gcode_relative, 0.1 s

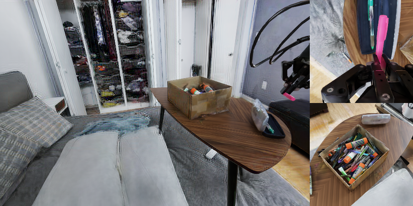R 373 -96 129, 32 16 -94, 64 70 33, 10. Camera 47 463 315, 88 -26 -40, -31 -95 -4

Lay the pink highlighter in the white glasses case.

G91 G1 X1.1 Y2.0 Z-9.5 A0.3 B0.1 C0.1 S0.4
